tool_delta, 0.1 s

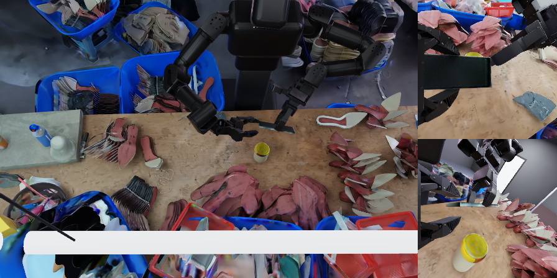R 236 1505 839, 89 39 24, -14 74 -66, 45. L 334 1524 843, -46 70 -54, 15 67 73, 75. Camera 1668, 0 89 46, 100 0 0

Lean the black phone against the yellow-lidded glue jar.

R500498516501500500499 L500500500500500500459
